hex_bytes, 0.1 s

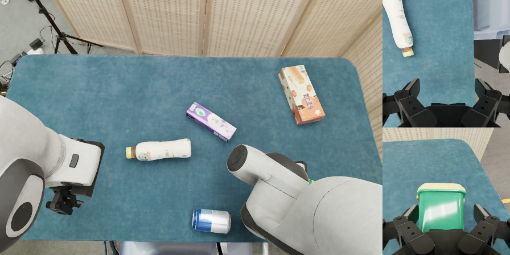R 350 787 90, 73 67 -17, -19 -5 -98, 85. L -236 560 88, 0 100 -5, -11 -5 -99, 85. Camera 847, 1 93 37, 100 -1 0

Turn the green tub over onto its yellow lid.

8058037FC800800800004800800800800800800004
